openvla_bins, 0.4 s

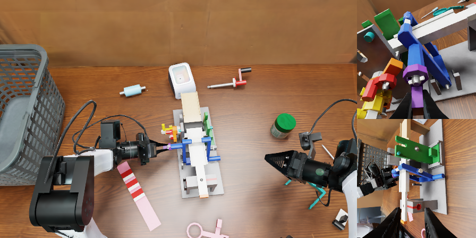R 259 114 694, -75 -18 63, 54 37 75, 27. L -46 95 821, 95 -6 30, 10 99 -14, 11. Camera 866, -1 -48 -88

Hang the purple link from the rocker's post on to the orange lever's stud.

128 128 128 128 128 128 70 128 126 128 153 126 130 0
